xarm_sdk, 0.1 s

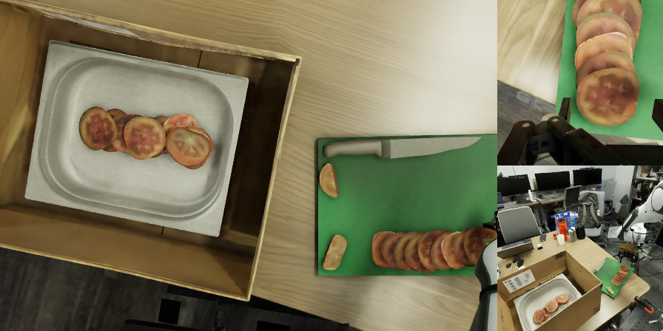R 440 -290 63, -9 26 -96, 96 27 -1, 78. Camera 670 83 1256, -13 4 -99, 15 -99 -6
arm.set_servo_cartesian([440.3, -290.4, 62.9, -179.1, -15.8, 105.5])
arm.set_gripper_position(790)

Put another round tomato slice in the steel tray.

arm.set_servo_cartesian([440.9, -290.4, 63.3, -179.0, -15.8, 105.1])
arm.set_gripper_position(794)
